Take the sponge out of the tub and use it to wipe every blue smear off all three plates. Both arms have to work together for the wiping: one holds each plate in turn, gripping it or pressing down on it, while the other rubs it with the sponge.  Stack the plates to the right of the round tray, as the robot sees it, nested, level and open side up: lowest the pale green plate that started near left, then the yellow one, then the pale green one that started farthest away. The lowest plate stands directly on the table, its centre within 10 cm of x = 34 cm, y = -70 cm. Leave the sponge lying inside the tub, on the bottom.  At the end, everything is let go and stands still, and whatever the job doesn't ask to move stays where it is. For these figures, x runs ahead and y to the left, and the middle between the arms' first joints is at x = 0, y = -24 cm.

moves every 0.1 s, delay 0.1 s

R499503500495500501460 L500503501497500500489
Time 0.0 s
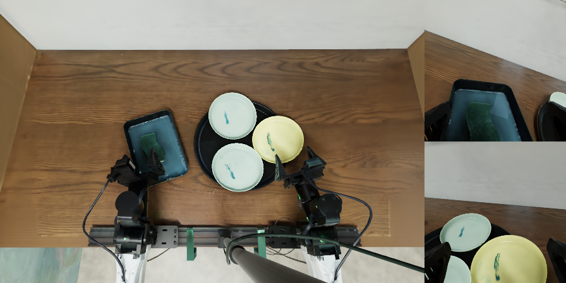C572 R558685308477507597597497523096 L442689309492514599594468513096

R498507499490501502460 L501505501495500501489
R496509498484501503460 L501508502491499501494
R496500498483502504472 L502506502490499501500
R498494499483504505484 L501502503490498502500
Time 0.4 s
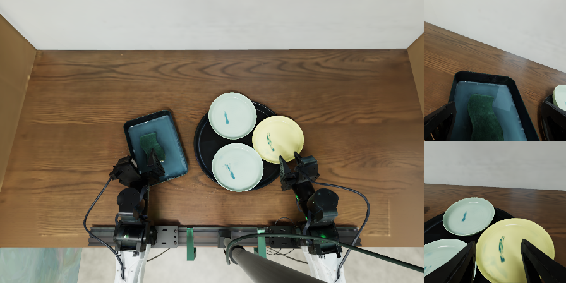C572 R557693307476524594597502525039 L442695310492523597594470515085

R498496499482505505500 L500493503492498502500
R498497500482505505500 L499488505494497502500
R497497500482505505500 L499488505494497501500
R497497501482505505500 L500489506493497501500
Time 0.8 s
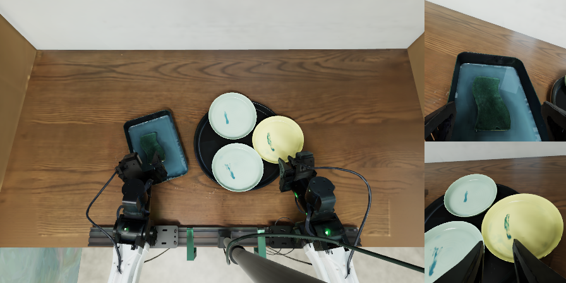C572 R555698305477548585597510521029 L443701310491539592595475520085

R496498502482505506500 L500488507494497501500
R495498502482505506500 L500488508494497502500
R493498502481504506500 L500490508493497502500
R491498502481503506500 L500490509493497502500
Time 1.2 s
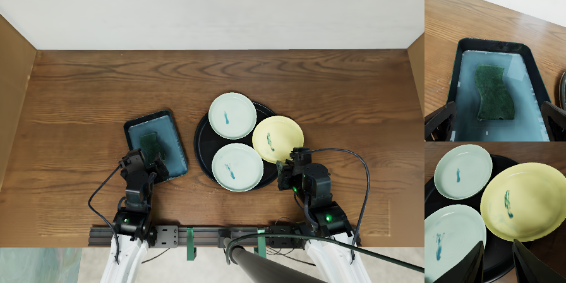C572 R555703304479568570598518512029 L444705310490552585595480524085

R490498503482502507500 L500489510494497502500
R489499503482502507500 L501489510494497501500
R489499504481502508500 L501490511494497501500
R489500504481502508500 L501490512494497501500
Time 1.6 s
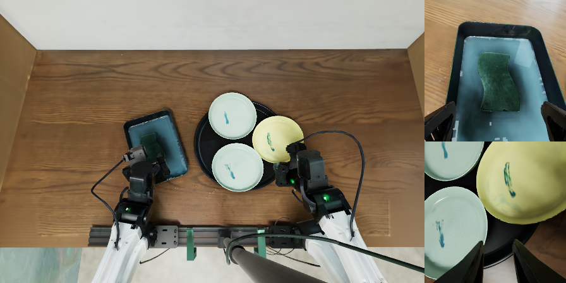C572 R553708301478584549597523504029 L444709310488564576595486527085

R489500505481502508500 L502491513494497502500
R489500505481502507500 L502491513494497502500
R489500506482503507500 L502491514494497502500
R490500507484503507500 L502491514495497502500
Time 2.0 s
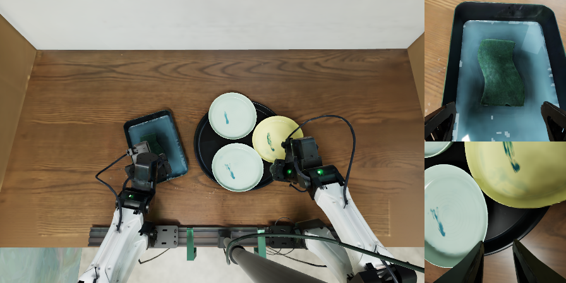C572 R551712299476594524596526495029 L445714310485575564595493530085

R491500507486503507500 L502489514497498501500
R492498507488502506500 L502488514498498501500
R492497507489502506500 L502488514498498501500
R492498508490502506500 L502489515499498501500
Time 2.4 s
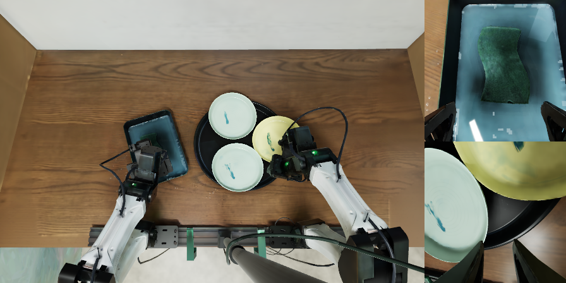C572 R549715298473596505595528487029 L445717310483582555595498532085

R492499508490502505500 L502489515499498501500
R493498508492502505500 L502489514500499501500
R494496509496502504500 L502487514
R496493509500502503500 L502485514504499501500
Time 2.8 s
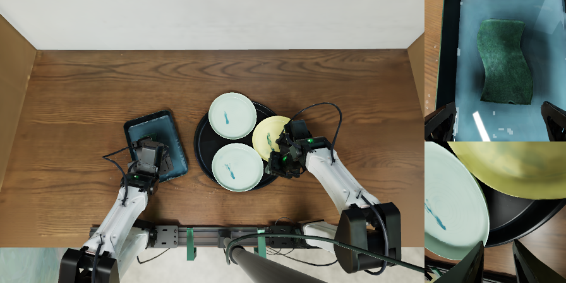C572 R548717298470595493594528482029 L445718310482585549594501533085

R497493509502501503500 L502484514504499501500
R497493509502501502500 L502484514504499500500
R497493509 L501488511504499500500
R498494507 L500494505
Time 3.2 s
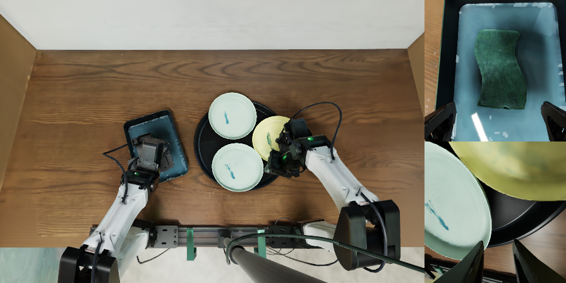C572 R547716299469595494594530482029 L446715313482584551594499533085

R499497504 L499498502
L500498502
hold
hold
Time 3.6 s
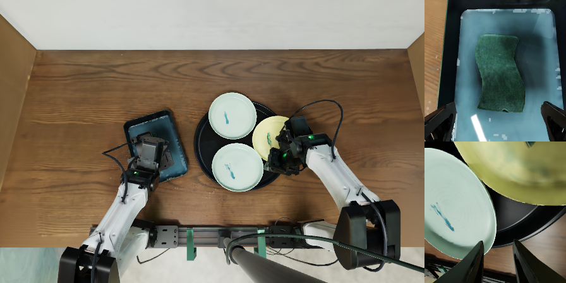C572 R547715300468595494593531481029 L445715314482584552594500534085

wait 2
R497506500498500500500 L499504506
R494513500497500499500 L497508513
R491519498497500499500 L495513518
R490520498 L494515519500500500500
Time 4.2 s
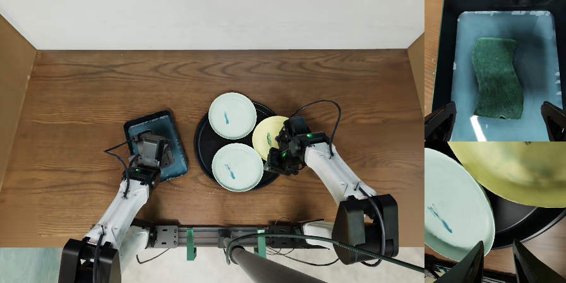C572 R546717301468594492593530479029 L445716317481583552594500534085

R493517493 L495513513
R495519488496499499500 L496513509
R495520488496499499500 L497512508
R495520488497499499500 L498513507
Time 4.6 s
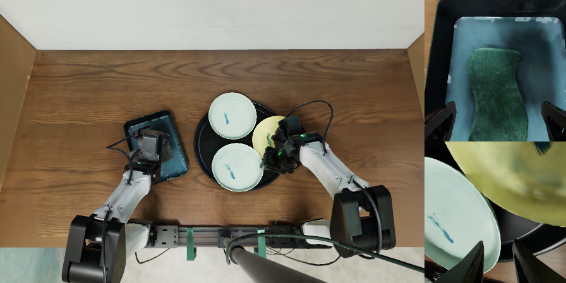C572 R544722303468594493593530479029 L443721322480583553593500536085

R496516487497499499500 L499510503
R498511487497499499500 L499509501
R499509488497499499500 L499508503
R499508489 L499510503
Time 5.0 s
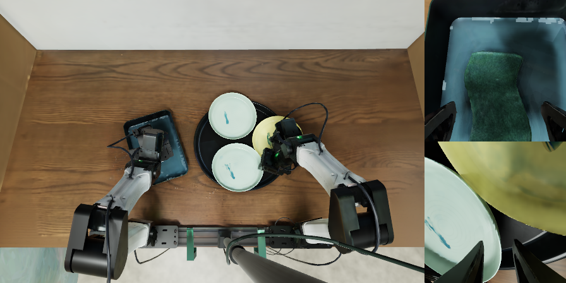C572 R543724302468594493593530479029 L443723324480583553593500536085

R499508489 L499511502
R499508489 L499511502
R500506491 L499509501
R500503496 L500507499
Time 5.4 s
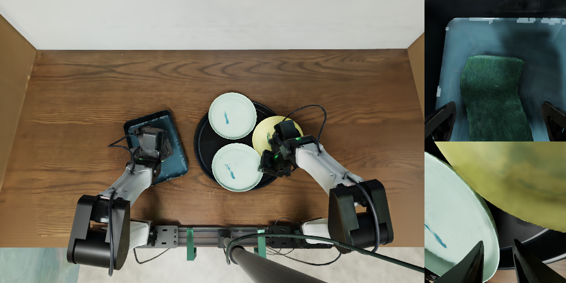C572 R543725300468594491593529479029 L442725325480583552593500536085

R500502499 L500505498
L500504498
L500504498
L500504498
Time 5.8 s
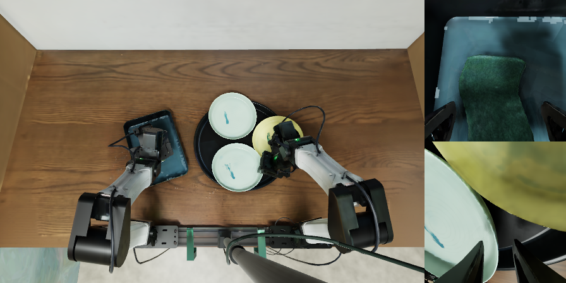C572 R543726300469594490593529479029 L442725325480583552593500536085

L501504497
L501504497
L501503497
L500503496
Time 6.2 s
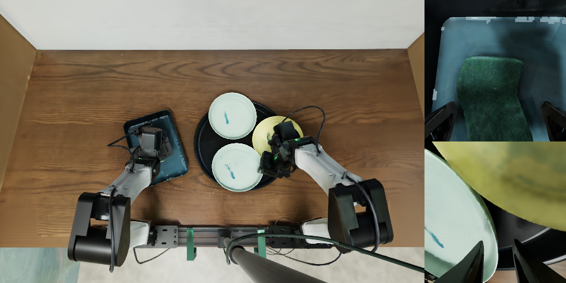C572 R543726300469594490593529479029 L443726326482583553594499534085

L499503496
L499502497
L499503496
L499502497
L499502497
L500500499
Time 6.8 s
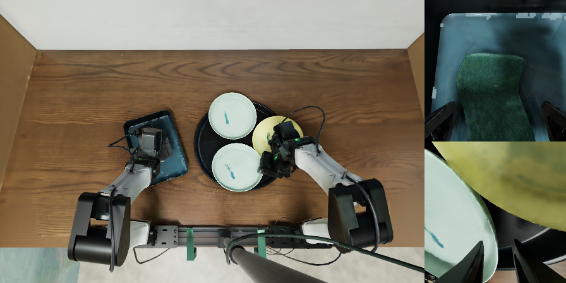C572 R543726299469594490593529479029 L443726325482583552594499534085

hold
hold
hold
R501500500500500500471 L500499500500500500460
R501500500500500500471 L500499500500500500460
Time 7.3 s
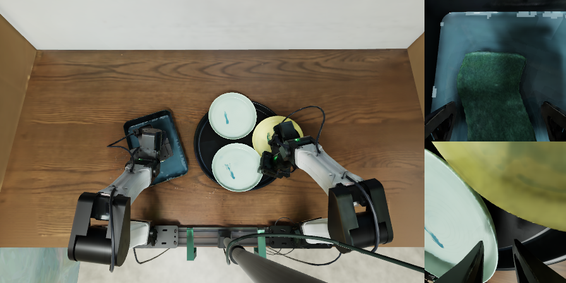C572 R543726299469594490593529479019 L443727325482584552594499534074

R500500500500500500492 L500499500500500500460
L500499500500500500460
L500499500500500500460
L500499500500500500460
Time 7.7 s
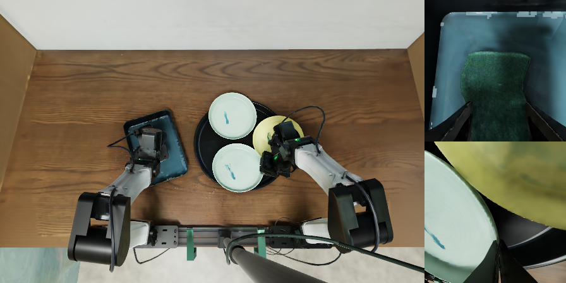C572 R543726300468594490593529479002 L443727325482584552594499534052

L500488500
L500476501
L502462504
L505449513506500500490
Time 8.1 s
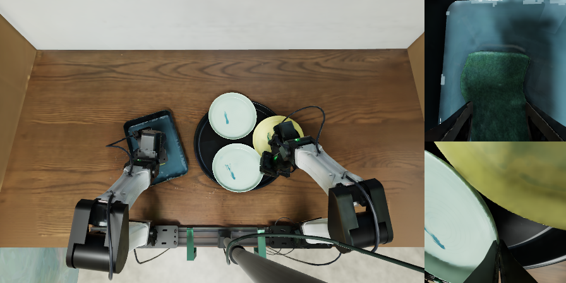C572 R543726300468594490593529479002 L442725321481587546594502534052

L506447519508500499490
L517455513507503499490
L529464505505508499490
L533469502505509499490
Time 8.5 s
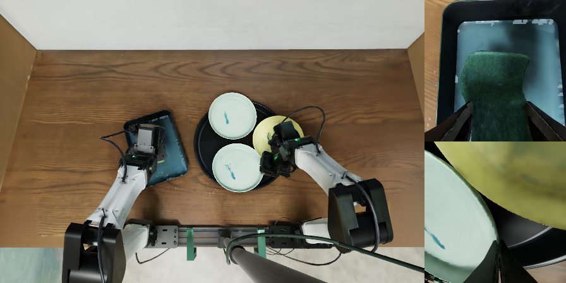C572 R543726300468594490593529479002 L446714320484587547596502529052

L535474502505509498490
L538479500505509498490
L541483497504509498490
L529484501504505499490
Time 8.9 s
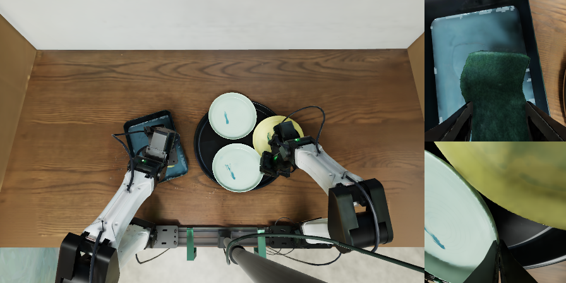C572 R543726300468594490593529479002 L459711316492588547599501515052

L528483501504504499490
L533483500504506498490
L541483497504508498490
L529484501504505498490
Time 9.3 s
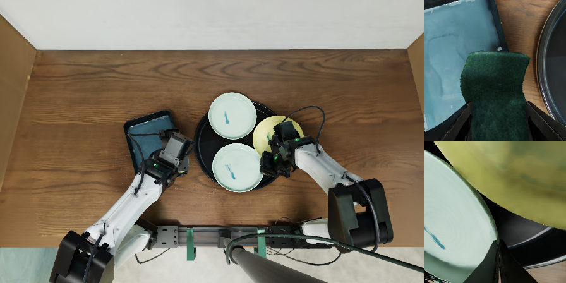C572 R543726300468594490593529479002 L467710313496589546600501506052

L530485501504505498490
L534487498503506498490
L543488495502509498490
L531489499502505499490
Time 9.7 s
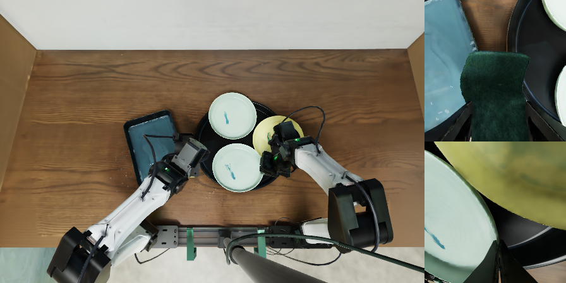C572 R543726300468594490593529479002 L478709309502589546600500495052

L531489499502505498490
L536489497502506498490
L544489494502509498490
L532489498502505498490
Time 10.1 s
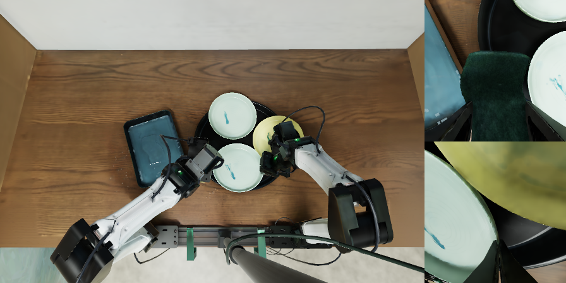C572 R543726300468594490593529479002 L488709305508590544599499485051

L532489497502505498490
L537489495501507498490
L544490493501509498490
L535490496501506497490
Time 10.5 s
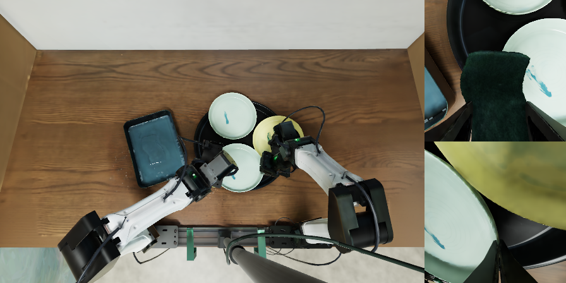C572 R543726300468594490593529479002 L498708302512590542597499475051

L530491497501505497490
L528491497501504497490
L529491496501505497490
L527491497500504497490
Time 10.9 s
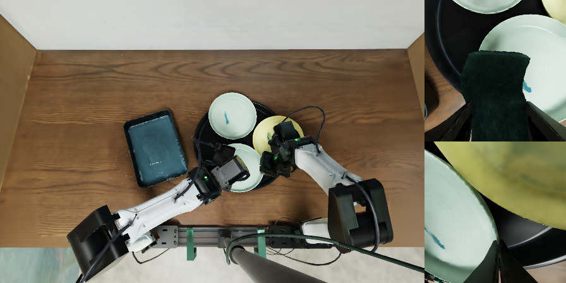C572 R543726300468594490593529479002 L507708299515590540594499467051

L524491499500503497490
L522492499500503497490
L520493499500503497490
L519493498500503497490
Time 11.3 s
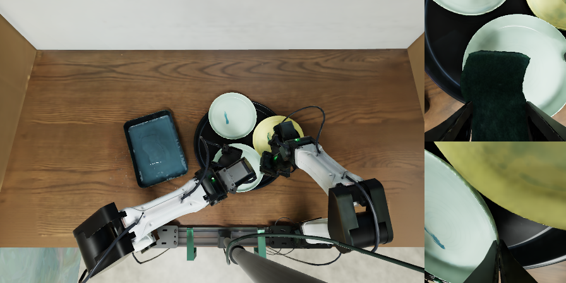C572 R543726300468594490593529479002 L510708298517591539593498464051

L520492499501503497490
L520492499501503497490
L518492500501502497490
L515492501501501497490
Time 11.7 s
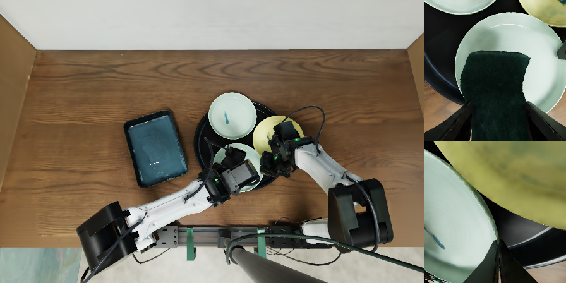C572 R543726300468594490593529479002 L513708297518591538592498462051

L513492502501501497490
L513492502501501497490
L513492502501500497490
L513492503501500497490
L509494502
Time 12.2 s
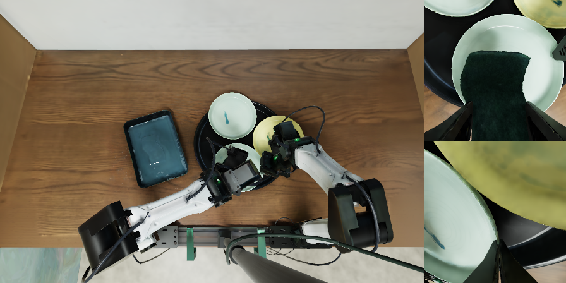C572 R543726300468594490593529479002 L515707297519590538592497461051

L505497501
L503499500
L502499500
hold
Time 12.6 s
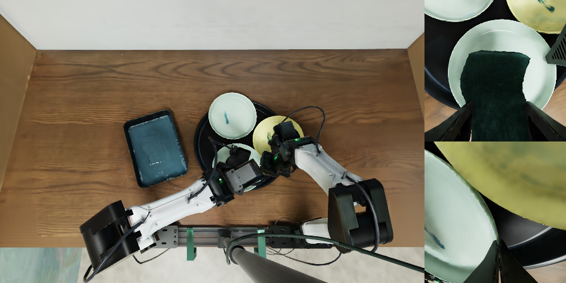C572 R543726300468594490593529479002 L516706297520590539592496461051

hold
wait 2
L503506507
L506512513
L509520522
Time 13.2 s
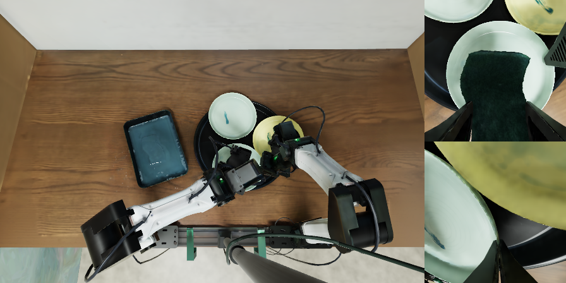C572 R543726299468594490593529479002 L518707298521590539592496461051

L509525528
L505518522
L502518516
L504519514
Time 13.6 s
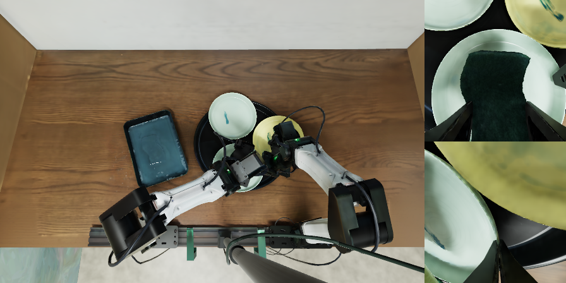C572 R543726299468594490593529479002 L521715305521590539592495462051

L502524511
L497526504
L493526499
L489530496498501503490
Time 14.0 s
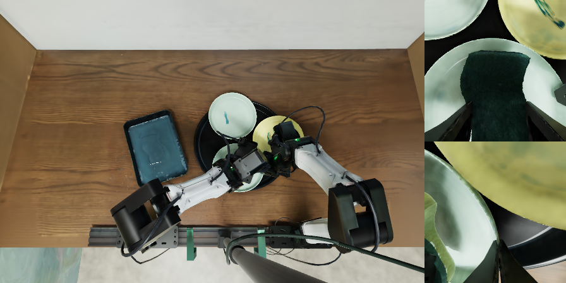C572 R543726299468594490593529479002 L525719308524588540592493462051

L476528495496501503490
L467522496495500502490
L468513494496500502490
L472509488497501503490
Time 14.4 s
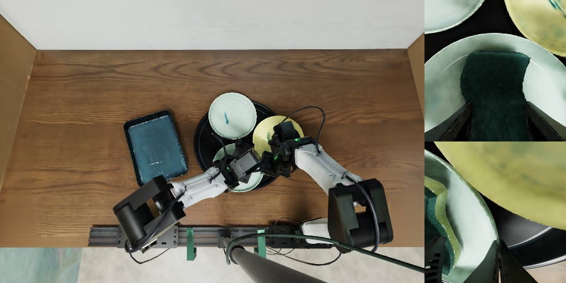C572 R543726299468594490593529479002 L523724309526588539592490462051

L485509482498502506490
L496509479499502507490
L505508481500501509490
L513507485501500508490
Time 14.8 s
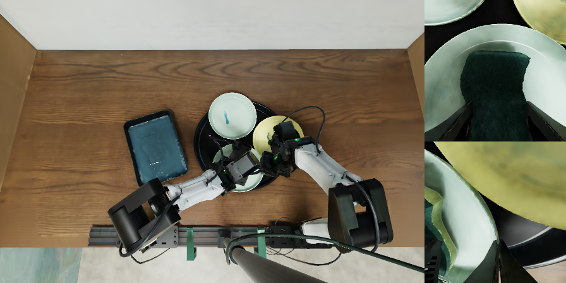C572 R543726299468594490593529479002 L521724306523589540592494461051

L510509495500499506490
L503509502499499504490
L490510507498499501490
L480510511497499499490
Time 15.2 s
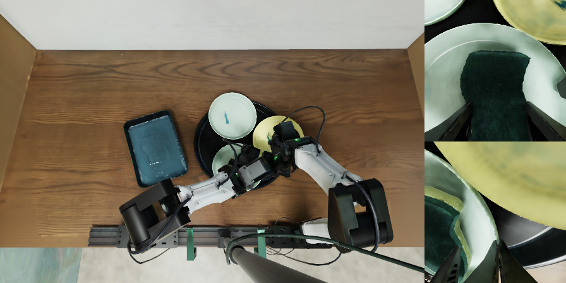C572 R543726299469594490593529479002 L527724305521589541592497460051

L472511509496499498490
L463511505495499499490
L465510494496501502490
L471510487497501503490
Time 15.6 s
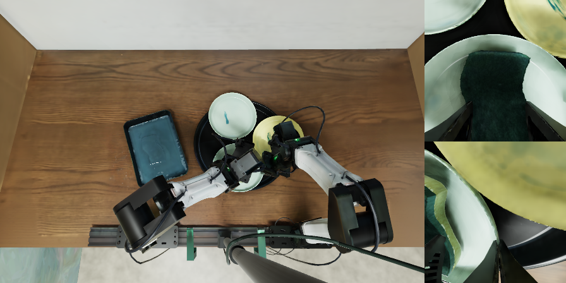C572 R543726300469594490593529479002 L523724309525588540592490463051

L486509481498502505490
L497508479499502507490
L505508481500501509490
L513507485500501508490
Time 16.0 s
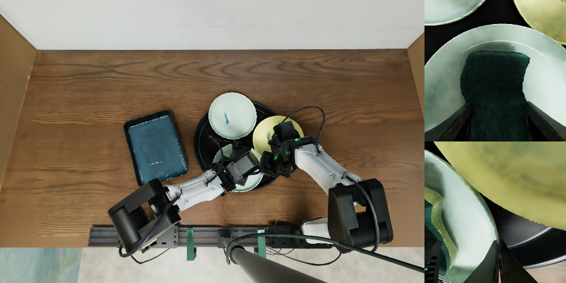C572 R543726300469594490593529479002 L522723305522589540592495460051

L510509496500499506490
L504509502499499504490
L491510507498499501490
L481510511497499499490
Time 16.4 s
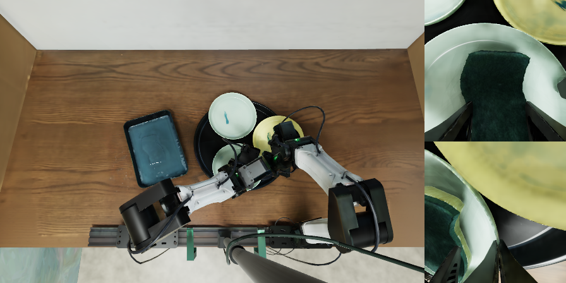C572 R543726300469594490593529479002 L527724305520589540592497460051

L472510509496499498490
L463511504496499499490
L466496498497501502490
L474481496497502505490
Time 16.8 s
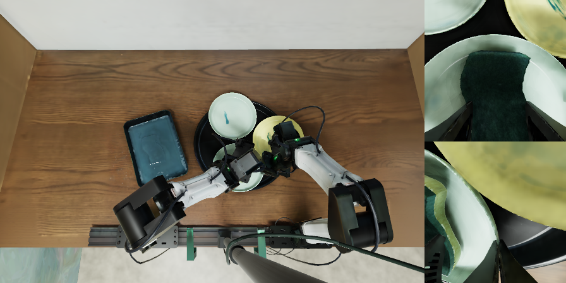C572 R543726300469594490593529479002 L523724309525588540592491463051

L483478496499502504490
R500495500 L492465501502502500490
R500490500 L494455503503501499490
R500488502 L494457503503501499490
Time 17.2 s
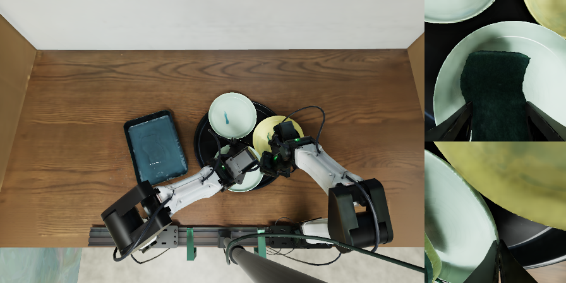C572 R543726299469594489593529479002 L516717306519592535592496462051

R499482504 L492455503504501498490
R499477508504500500499 L487458500503500499490
R498474511505500501499 L485459499503500498490
R496477514506500502499 L490468502504500497490
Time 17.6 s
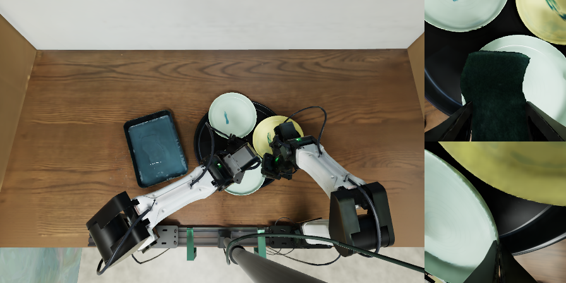C572 R544723296470594486594526478002 L514706305519592536592496461051

R496479513506500502499 L490473502503500498490
R496480511505500502499 L489477500
R496480511505500502499 L489477500
R496481512506500502499 L492477501503500498490
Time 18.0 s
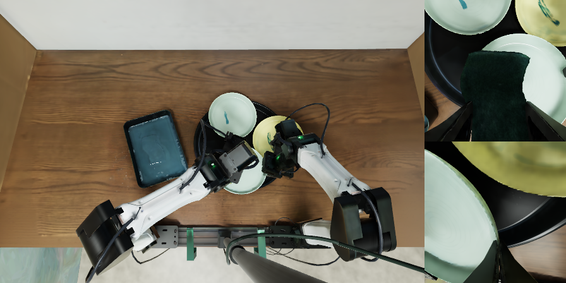C572 R544720297471595487594526478002 L512699304519591536592496461051

R496482511506500502499 L492480502503500498490
R496483510505500502499 L492483502
R496484510505500502499 L491484502
R496484511505500502499 L492484502
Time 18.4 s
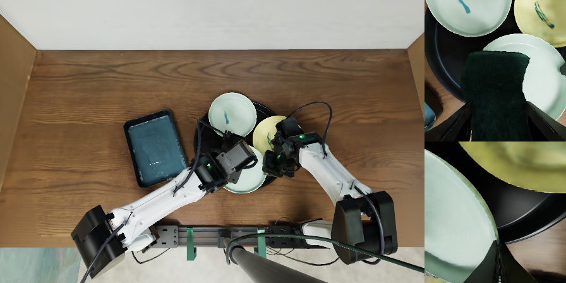C572 R544718297471595487594526478002 L511695303520591537592495461051

R496484510505500502499 L492483501
R496484511505500502499 L493485502
R496485510505500502499 L494488502
R496487510505500502499 L494491503
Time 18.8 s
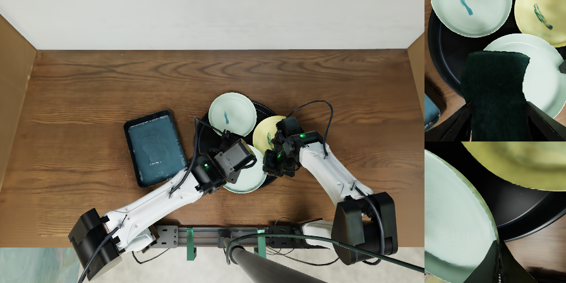C572 R544717297471595487594526478002 L510692303520591537592495461051

R496488510505500502499 L494492502
R496488510505500502499 L494492502
R496488510505500502499 L494492502
R497490508504500502499 L496493502
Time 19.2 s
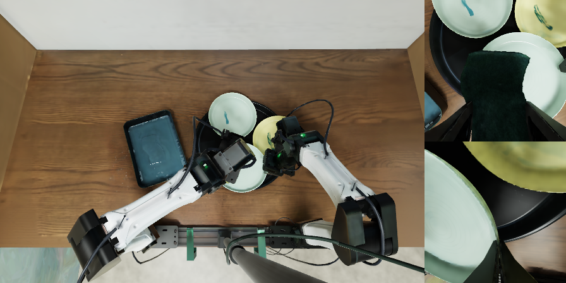C572 R544715298470595489594527479002 L510692303521590538592495461051

R498494504 L498497501
R498497501
R498499500
hold
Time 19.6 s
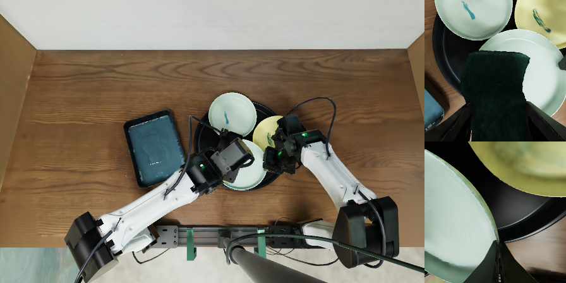C572 R543714300470595491594528480002 L509690303521590539592495461051

hold
hold
hold
hold
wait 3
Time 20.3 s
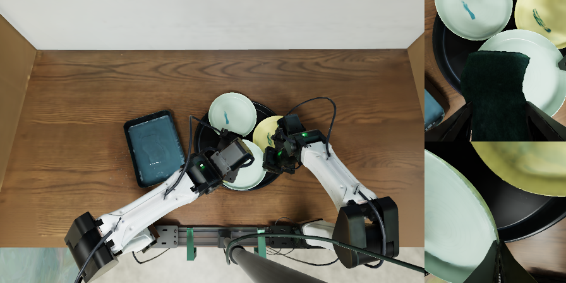C572 R543713300469595491594529480002 L509690303521590539592495461051

hold
R513498502501504500499
R526497504501507499499
R538496505502510499499
R544498505502511498499
R545498504502510498499
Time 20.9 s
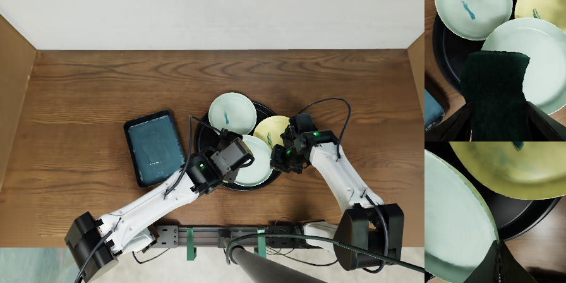C572 R550712302468595496591530472002 L509690303521590539592495461051

R545500503501509497499
R546501503501509497499
R547500505502508497499
R534501503501505497499
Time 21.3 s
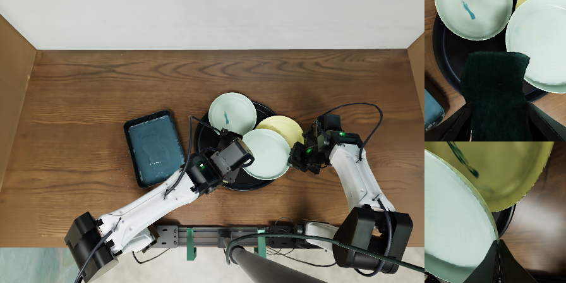C572 R564710304468595503586531460002 L509690303521590539592495461051

R534503502500504497499
R538505501499505498499
R546506502499507498499
R535507501498505498499
